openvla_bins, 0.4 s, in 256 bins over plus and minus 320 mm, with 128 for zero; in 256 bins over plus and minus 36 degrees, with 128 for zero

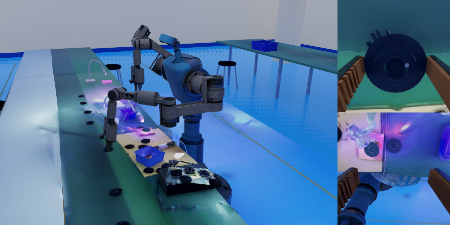R -197 -141 2023, -1 94 33, -42 -31 86, 64. L -326 187 1702, -14 95 28, -36 -32 88, 54. Base. Head 0 66. Camera 827, 0 -94 -34

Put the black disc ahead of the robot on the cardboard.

128 128 128 128 128 128 234 132 117 126 128 128 128 175 128 128 128 128 128
